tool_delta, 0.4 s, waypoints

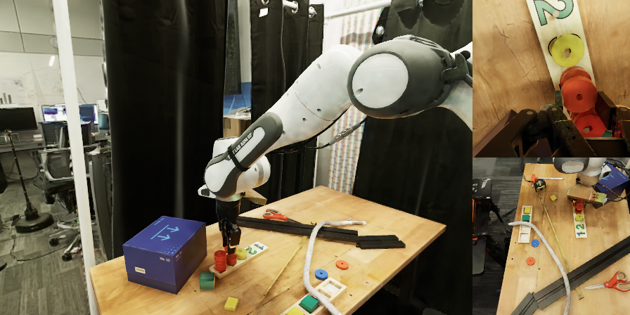R -34 469 724, 0 100 -1, 39 0 -92, 35. Camera 537, -1 24 97, 100 2 0

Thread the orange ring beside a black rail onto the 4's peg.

R502506487500500500490
